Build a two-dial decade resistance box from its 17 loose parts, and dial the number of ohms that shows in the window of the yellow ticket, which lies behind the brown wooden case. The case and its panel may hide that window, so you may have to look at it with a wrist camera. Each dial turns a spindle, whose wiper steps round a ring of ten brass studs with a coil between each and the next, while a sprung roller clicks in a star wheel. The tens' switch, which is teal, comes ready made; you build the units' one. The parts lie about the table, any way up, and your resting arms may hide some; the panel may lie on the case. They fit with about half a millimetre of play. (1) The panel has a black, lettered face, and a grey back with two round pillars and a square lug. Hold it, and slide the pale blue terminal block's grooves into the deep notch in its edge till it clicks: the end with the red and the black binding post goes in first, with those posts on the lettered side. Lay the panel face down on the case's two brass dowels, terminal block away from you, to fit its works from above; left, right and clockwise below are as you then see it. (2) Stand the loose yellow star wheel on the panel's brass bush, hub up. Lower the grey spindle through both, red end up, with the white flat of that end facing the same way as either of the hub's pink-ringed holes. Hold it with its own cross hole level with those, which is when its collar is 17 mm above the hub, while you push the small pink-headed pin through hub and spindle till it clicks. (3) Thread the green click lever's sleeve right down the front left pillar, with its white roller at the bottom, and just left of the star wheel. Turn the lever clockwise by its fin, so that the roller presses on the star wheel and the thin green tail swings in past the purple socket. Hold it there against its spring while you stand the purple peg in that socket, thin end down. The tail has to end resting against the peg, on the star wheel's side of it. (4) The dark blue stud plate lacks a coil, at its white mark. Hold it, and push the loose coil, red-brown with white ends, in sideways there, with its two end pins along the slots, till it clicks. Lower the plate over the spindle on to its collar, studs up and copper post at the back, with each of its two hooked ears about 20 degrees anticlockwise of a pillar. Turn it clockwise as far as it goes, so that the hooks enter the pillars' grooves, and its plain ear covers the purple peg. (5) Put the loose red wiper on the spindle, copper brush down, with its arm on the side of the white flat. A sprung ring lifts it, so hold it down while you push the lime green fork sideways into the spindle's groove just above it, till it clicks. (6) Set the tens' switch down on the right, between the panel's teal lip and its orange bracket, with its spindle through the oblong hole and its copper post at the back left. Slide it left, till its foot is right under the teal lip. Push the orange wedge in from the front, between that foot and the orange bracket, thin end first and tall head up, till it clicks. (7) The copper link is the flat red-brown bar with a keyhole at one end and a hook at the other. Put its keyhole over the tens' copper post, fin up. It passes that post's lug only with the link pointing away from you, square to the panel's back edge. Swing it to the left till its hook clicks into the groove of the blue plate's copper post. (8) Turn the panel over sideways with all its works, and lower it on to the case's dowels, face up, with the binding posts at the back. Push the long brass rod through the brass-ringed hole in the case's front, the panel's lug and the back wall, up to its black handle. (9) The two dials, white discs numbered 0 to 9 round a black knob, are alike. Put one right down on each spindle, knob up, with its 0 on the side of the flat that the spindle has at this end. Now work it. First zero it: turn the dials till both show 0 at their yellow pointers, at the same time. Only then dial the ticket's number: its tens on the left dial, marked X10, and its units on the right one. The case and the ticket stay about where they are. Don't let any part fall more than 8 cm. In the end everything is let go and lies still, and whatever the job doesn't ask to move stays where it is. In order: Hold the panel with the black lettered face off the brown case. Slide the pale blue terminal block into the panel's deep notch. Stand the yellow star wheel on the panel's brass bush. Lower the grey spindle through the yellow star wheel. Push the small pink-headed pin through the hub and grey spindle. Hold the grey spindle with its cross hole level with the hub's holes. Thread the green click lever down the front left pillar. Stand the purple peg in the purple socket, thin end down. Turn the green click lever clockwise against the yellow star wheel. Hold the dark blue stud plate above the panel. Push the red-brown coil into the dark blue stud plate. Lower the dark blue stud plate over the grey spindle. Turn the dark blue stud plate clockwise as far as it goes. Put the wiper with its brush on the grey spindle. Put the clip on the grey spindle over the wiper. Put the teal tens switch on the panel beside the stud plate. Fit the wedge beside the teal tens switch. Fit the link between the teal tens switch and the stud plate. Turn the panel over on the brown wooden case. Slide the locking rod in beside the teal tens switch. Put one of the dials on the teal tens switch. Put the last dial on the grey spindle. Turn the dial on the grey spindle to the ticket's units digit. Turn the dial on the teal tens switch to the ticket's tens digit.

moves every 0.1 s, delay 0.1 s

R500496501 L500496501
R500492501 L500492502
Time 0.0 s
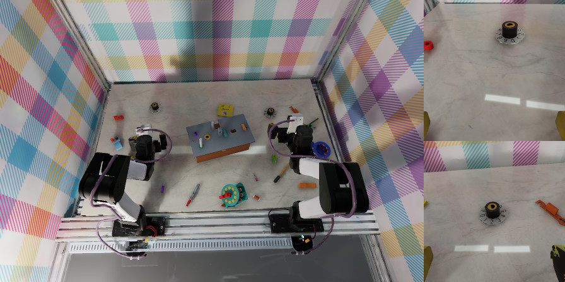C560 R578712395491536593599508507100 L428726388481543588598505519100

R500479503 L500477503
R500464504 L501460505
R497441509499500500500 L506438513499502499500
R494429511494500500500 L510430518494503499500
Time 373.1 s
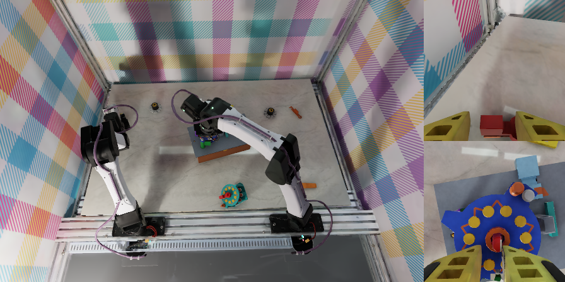C560 R496698378494591540599500513016 L381734420460539583591505542035

R501504506 L500503499
R501504506 L500503499
R501501504 L500502499
R500500502 L500502499
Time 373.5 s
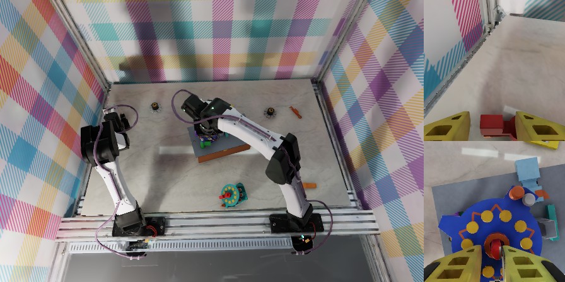C560 R496699379494591541599501513016 L381735420460539583591504542035

hold
hold
hold
hold
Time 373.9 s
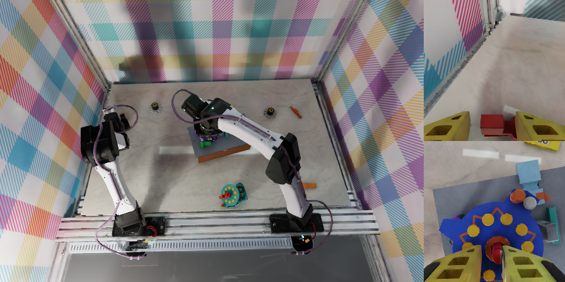C560 R496699379493591541599501514016 L381735420460540583591504542035

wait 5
L500501499499500500465
L500501499499500500465
L500501499499500500485
L500501499499500500485
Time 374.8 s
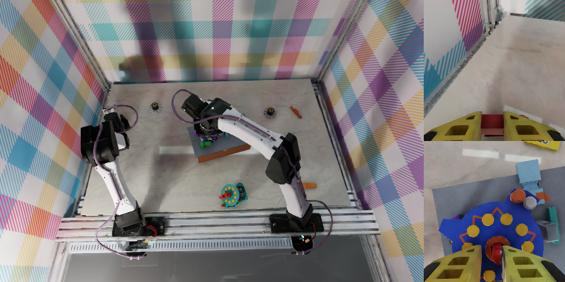C560 R496699379494591541599501514016 L381735420460540583591504542016

L500501499499500500485
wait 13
R502499500500500500493 L500497500
R503499501500500500493 L500493500
R503499501500500500488 L500486500
R501498500500500501492 L501479500
R500498500500500501494 L507475503498504501490
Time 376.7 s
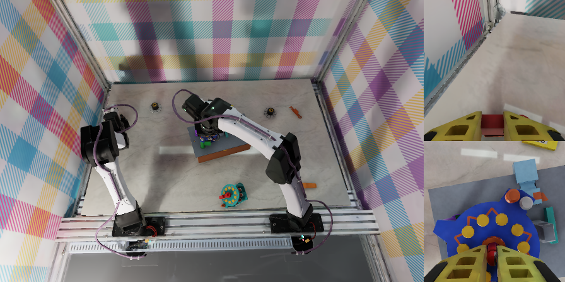C560 R496699380494591541599500513007 L381735419460542582591505542016

R500498500500500501494 L512470508497508502490
R500497500500497501494 L520470514495514504490
R500497500500494501494 L527470519494519506490
R499498500500488501494 L532472520494523507490
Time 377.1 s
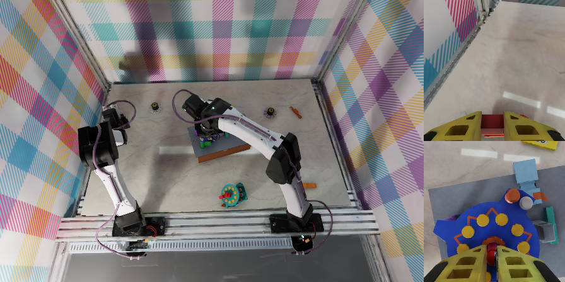C560 R496699379494591541599500514007 L383734419466551579593507536016

R499498500500483501494 L536475518493525507490
R498497500500479501494 L541476516493527507490
R497497501500476501494 L543474514493528506490
R497497501500474501494 L544471512495529506490
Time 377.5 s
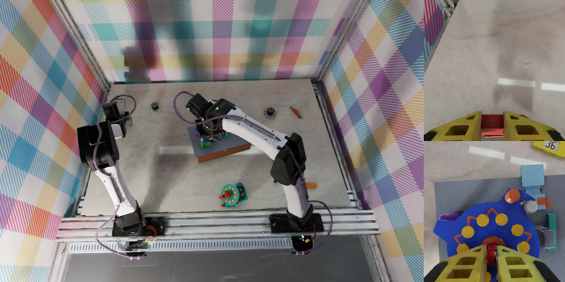C560 R496699379488591540596501527007 L391733422481561577598513515016

R497497500501473501494 L544469510496529505490
R497497499501473500494 L545468506496530504490
R497498499501473500494 L546468504497530503490
R497498499501473500494 L547467500498531502490
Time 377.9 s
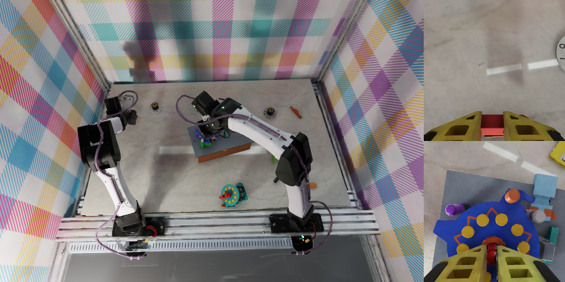C560 R496699379479591536587501549007 L401731423499570572598514488016

R498498499501473501494 L548467497498531502490
R498498499501473501494 L549465494499532501490
R498498499500472501494 L550464492500532500490
R497498499500472501494 L551462488501532498490
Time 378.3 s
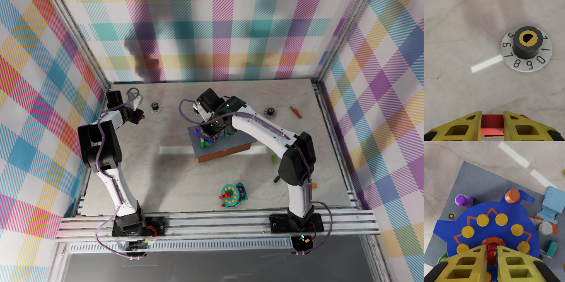C560 R496699379470591529571501570007 L414727420520576562591510459016

R497498498501472501494 L551462486501532497490
R497498498501473501494 L551461482502532495490
R497498498501472501494 L551460480503532494490
R498498499500474501494 L551459476503532493490
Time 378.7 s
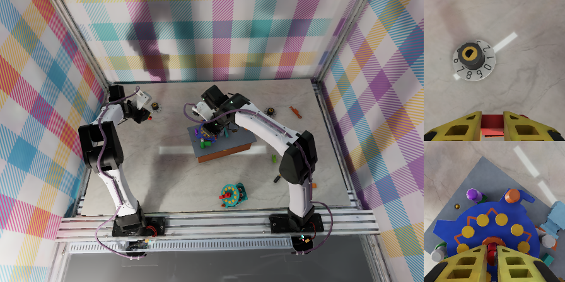C560 R496699379464591522555501584007 L424722416536578552579505438016

R497498500500475501494 L550458475504531492490
R496498501500481500494 L540463481505524493490
R497498501500483500494 L539462479506523491490
R497499501499483501494 L539461477506524490490
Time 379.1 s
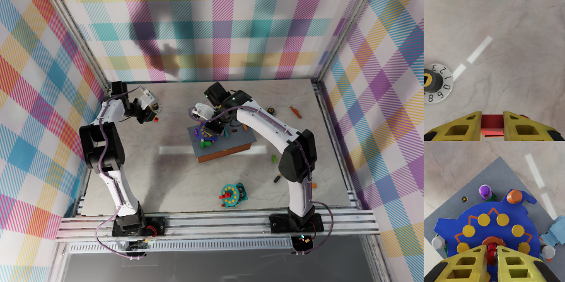C560 R496699379460590516536500593007 L435716410552576539562498422016

R497499501499486501494 L535462481506521491490
R497499501498488501494 L537459479507522490490
R497499501498489501494 L539458476507522488490
R497499501498490501494 L535461477507520489490
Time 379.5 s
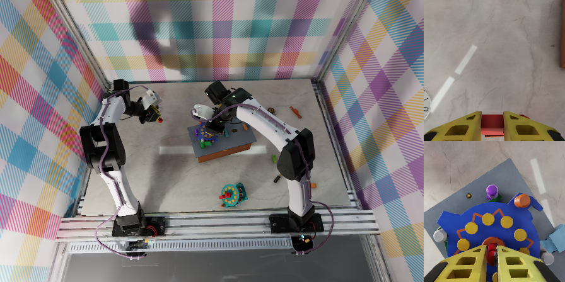C560 R496699378459591511524499597007 L443710405564571529545495411016

R497499501498493502494 L536457475507520487490
R497499501498495502494 L537454473508520485490
R497499501498497502494 L533456476508518486490
R497499501498498502494 L534454474508518485490
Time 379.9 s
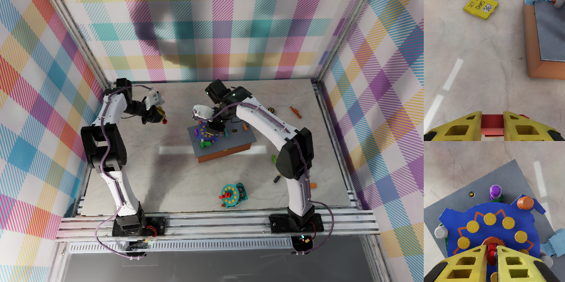C560 R496699378459591509519499598007 L451703399575564519530493405016

R497500501498498502494 L533453474508517484490
R497499501 L528458478507514486490
R497499501 L526460478506512487490
R497500501 L523461480506511487490
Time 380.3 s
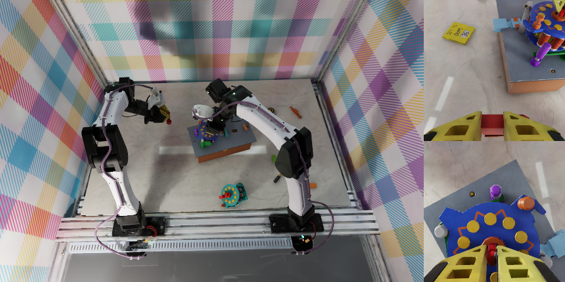C560 R496699379458591507518501598007 L457697394582556511518493402016

R497500500 L521462482506510488490
R497500500 L520463483507509488490
R497500500 L518467484506507489490
R497500500 L517470485505506490490
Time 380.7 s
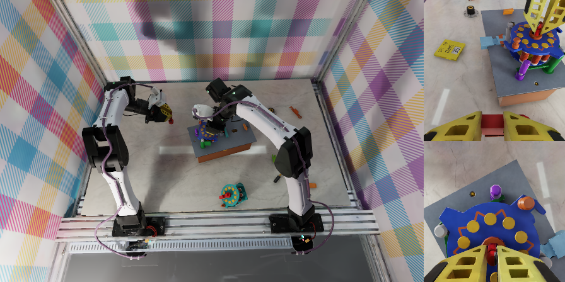C560 R496699379458591507518501598007 L460692391586551507512494401016

R498500499 L516471486505506491490
R498500499 L514473488505505492490
L514474489505505492490
L513473490505505492490
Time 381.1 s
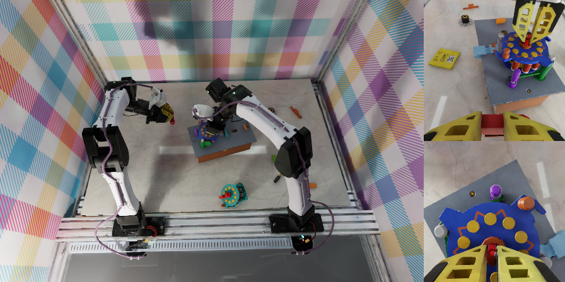C560 R496699379458591507518501598007 L461690389588547505509494401016

L514472489505505492490
L513474490505504492490
L512479491504503493490
L510480492504503494490
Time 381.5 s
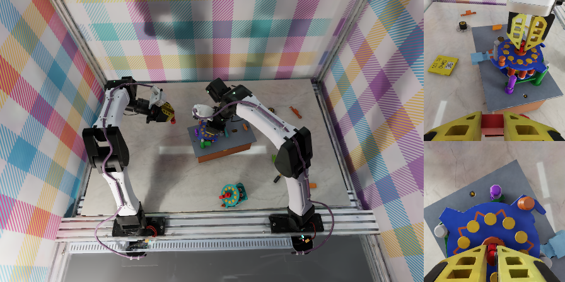C560 R496699379458590507518501598007 L462687388589545504507495400016

L510481492504503495490
L510481492503503495490
L510481493504502495490
L508483494503502495490
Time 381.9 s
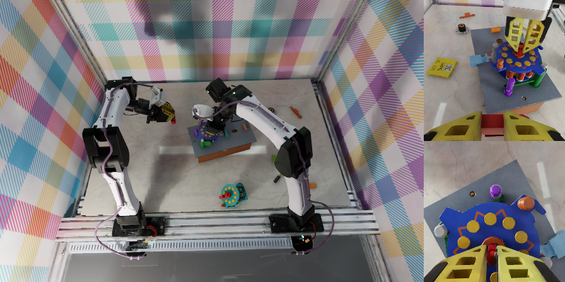C560 R496699379458590507518501598007 L463686388590544503505496400016

L505487496503501497490
L502495499
hold
L500502501
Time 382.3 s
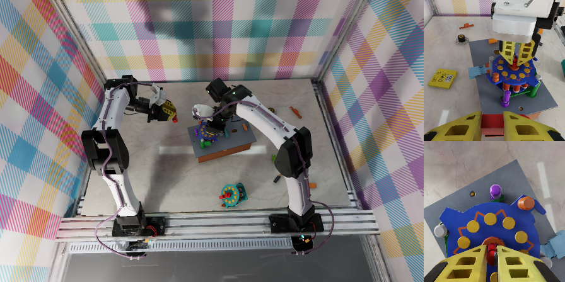C560 R496699379458590506518501598007 L465682386591540503504499400016

L500502501
L499503501
L500502501
L500502501
L500502501
L499502501
L499502501
L499502501
R500501500 L499502501
R500502499499500501494 L499502501
R500502499 L499502501
R500503499 L499502501
R499503498499499500514 L499502501
R499503498500500500514 L499502501
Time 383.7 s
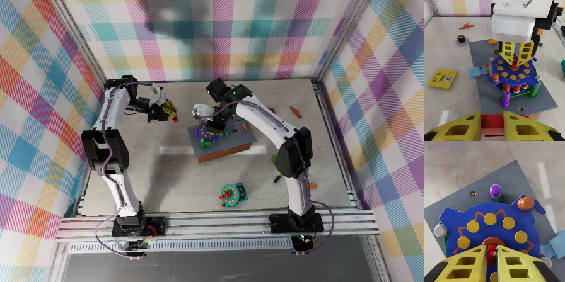C560 R496699379457590506518502598008 L465682386591540503504499400016

R500503499500500500512 L500503500
R502504501 L499503500
R503504502 L499503500
R502504501 L500503500
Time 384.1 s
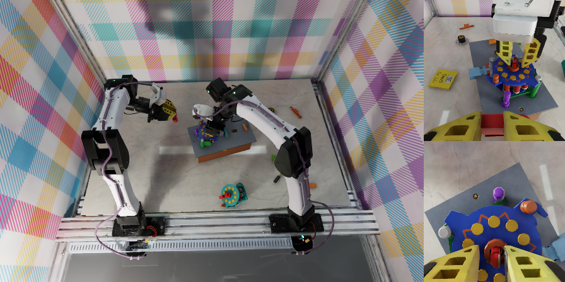C560 R495698378456590505517503599020 L465681386591540503504499400016

R503504501501501498506 L500503500
R503503501501501498506 L500503500
R503502501 L499503500
R503500501 L500503500
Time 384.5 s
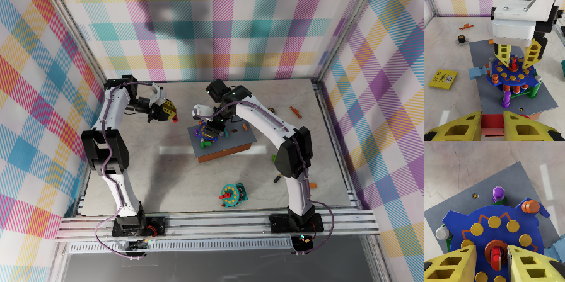C560 R495700378456590505517503599025 L465681386591540503504499400016

R503500501 L500502500
R503499501 L500502500
R504495500500500499509 L500502500
R506491499500500499509 L500502500
R508485498500500500505
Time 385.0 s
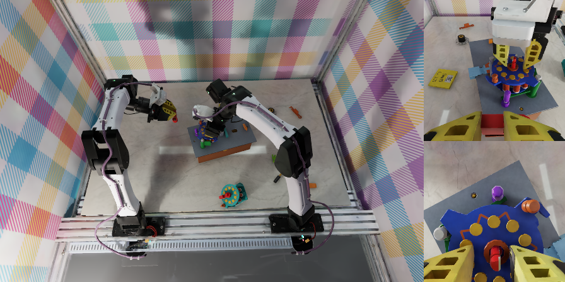C560 R496700378457590505517502598031 L465682386591541503504499400016

R509480497
R504478498501504502500
R500477501502509503500
R496479505503515505500
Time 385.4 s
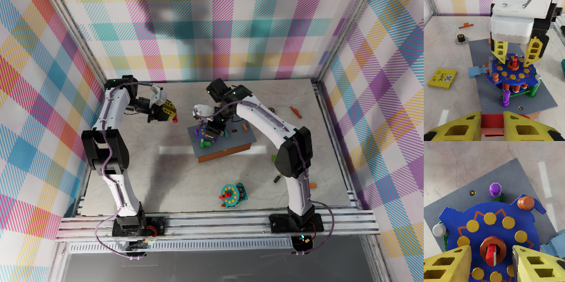C560 R497699379458591506520502598034 L465682386591541503504499400016

R493479507503519506500
R489481510505521507500
R485483512505522508500
R484485513506523508500
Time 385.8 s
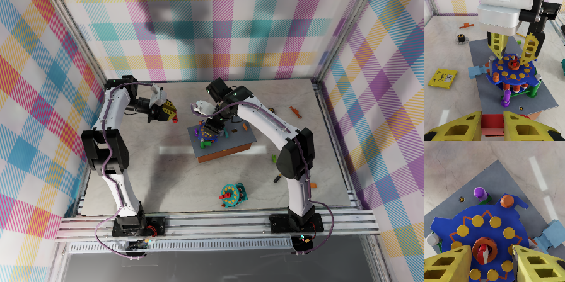C560 R496698381459590514536502593034 L465682386591541503504499400016

R485484515506523509500
R486484515507524509500
R487484515507524509500
R487485515507525509500
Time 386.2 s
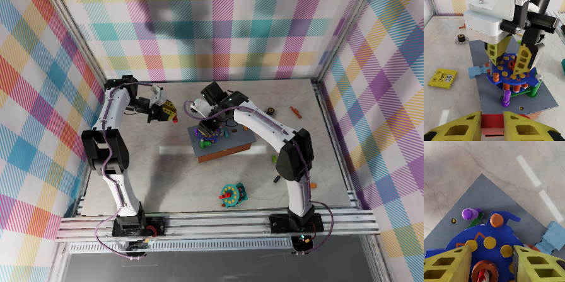C560 R493699383460588525555501584034 L465682386591541503504499400016

R487485515507524509500
R490484513507518508500
R492486512506516507500
R493489511506516506500
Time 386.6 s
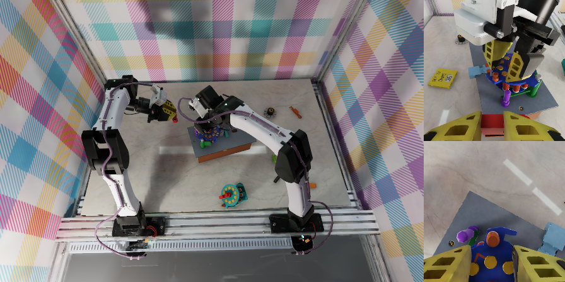C560 R490700386463586535570501571034 L465682386591541503504499400016

R492491510506515506500
R493495507505513505500
R494497506504511504500
R496496507504509503500
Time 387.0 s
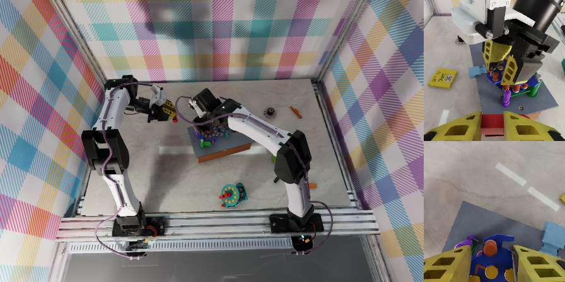C560 R489700388467584542580501560034 L465682386591541503504499400016

R496495506503506503500
R496495505503503503500
R496496504503502502500
R496495503503501502500
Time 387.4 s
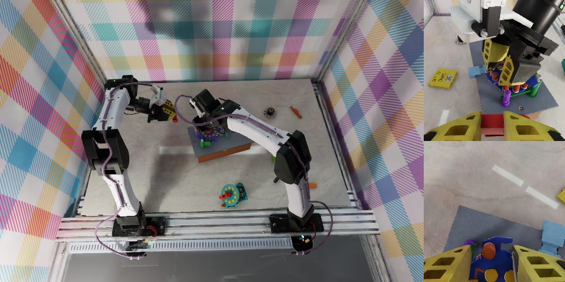C560 R489700388468584544582501557034 L465682386591541503504499400016

R496494503503501502500
R496494503503501502500
R496494502
R497495501
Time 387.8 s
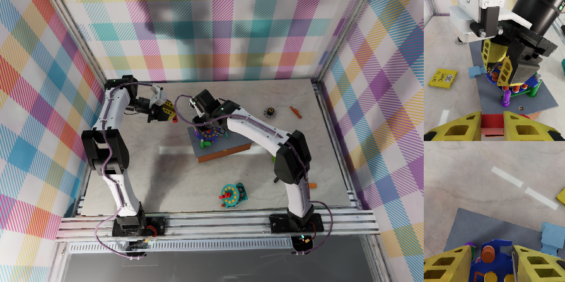C560 R489700389467583546583501556034 L465682386591541503504499400016

R498496501
R499497501
R500498501
R500498500
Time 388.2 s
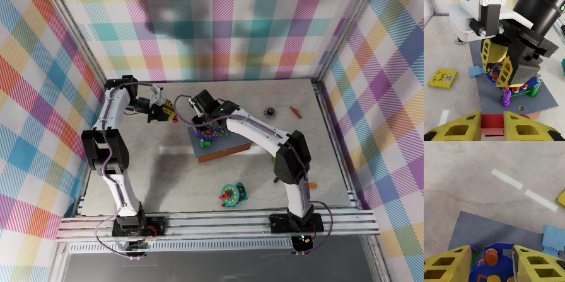C560 R488700389467582547583501556034 L465682386591541503504499400016

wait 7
R503499502500501500500
R506499504499502500500
R509499506499505500500
R512499507499507500500
R513499506499511499500
R514499506499515499500
R516499506499518499500
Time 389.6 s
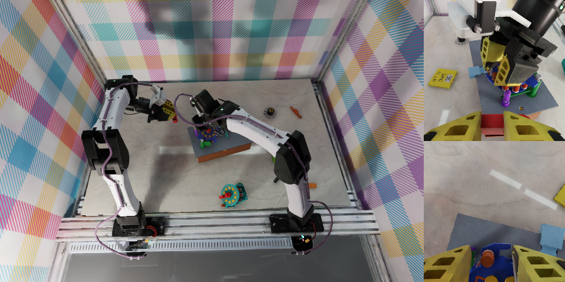C560 R489699390469582549586502551034 L465682386591541503504499400016

R518500506499520499500
R520500506498521498500
R520500504498522498500
R519501502498522498500
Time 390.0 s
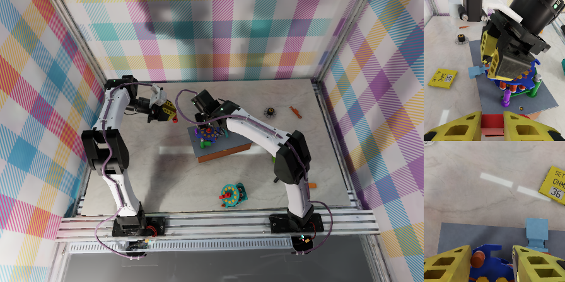C560 R494698392478581555595503532034 L465682386591541503504499400016

R518505501497521497500
R514508499497515496500
R514509499496515496500
R514513498496515495500
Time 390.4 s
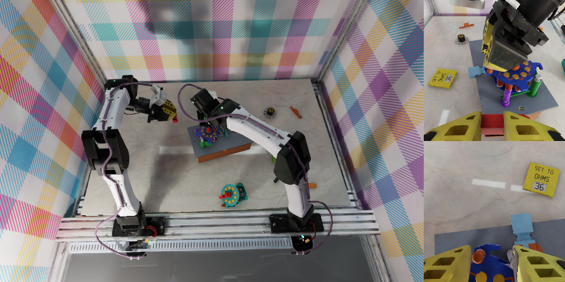C560 R497696393485580558598505518034 L465682386591541503504499400016

R513513498496514495500
R512516498495513494500
R512518498495512494500
R511519498495509493500
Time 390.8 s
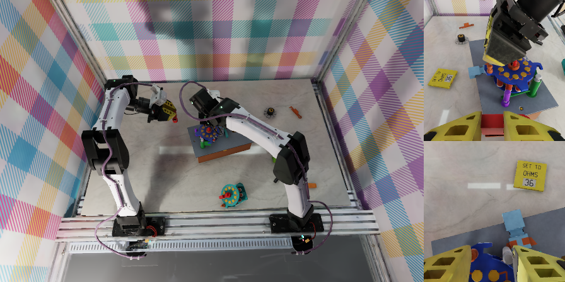C560 R499695393491580560600507505034 L465682386591541503504499400016

R509518498495506493500
R507517499495503493500
R505516499496502493500
R505517499496501493500
